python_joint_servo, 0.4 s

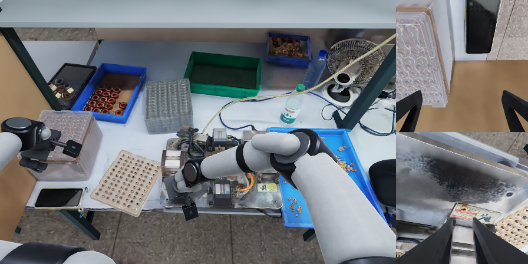R joints -79 -4 -113 -74 -42 -8 -33, 402 94 84, 32 12 -94, -34 94 0, 21. L joints -58 69 -63 -79 -23 5 -67, 436 520 211, 1 33 -94, -100 1 -1, 85. Camera 19 29 877, 62 1 -78, 1 -100 0
right.servo_j([-1.380, -0.062, -1.970, -1.285, -0.725, -0.148, -0.580])
right.gripper.move(0.021)
left.servo_j([-1.017, 1.209, -1.097, -1.371, -0.395, 0.085, -1.174])
left.gripper.move(0.085)

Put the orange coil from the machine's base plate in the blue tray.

right.servo_j([-1.342, -0.087, -1.972, -1.238, -0.741, -0.151, -0.580])
right.gripper.move(0.022)
left.gripper.move(0.087)
